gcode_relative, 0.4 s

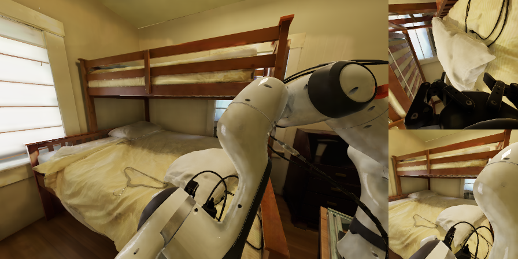R 494 286 162, 42 -86 -28, 5 33 -94, 88. Camera 181 600 536, 70 -69 -21, -70 -72 3

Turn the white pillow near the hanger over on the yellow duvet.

G91 G1 X2.4 Y-0.6 Z-13.3 A-3.7 B-1.7 C1.6 S88.2
